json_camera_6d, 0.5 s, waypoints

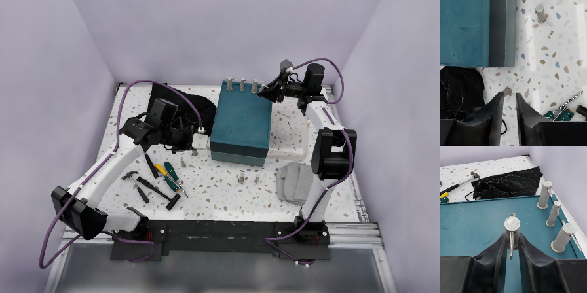R 158 -214 957, -96 -20 19, 27 -84 47, 13. L -85 -2 861, 73 21 65, -10 98 -19, 13. Camera 979, -1 -50 -87
{"right": {"position": [0.158, -0.214, 0.957], "rotation": [-0.064, -0.506, -0.860, 0.267, -0.839, 0.474], "gripper": 0.013}, "left": {"position": [-0.085, -0.002, 0.861], "rotation": [0.677, -0.072, -0.732, -0.104, 0.976, -0.192], "gripper": 0.013}}

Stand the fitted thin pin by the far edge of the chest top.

{"right": {"position": [0.193, -0.229, 1.011], "rotation": [-0.150, -0.572, -0.806, 0.268, -0.809, 0.524], "gripper": 0.000}, "left": {"position": [-0.099, 0.035, 0.874], "rotation": [0.694, -0.300, -0.655, -0.010, 0.905, -0.425], "gripper": 0.013}}
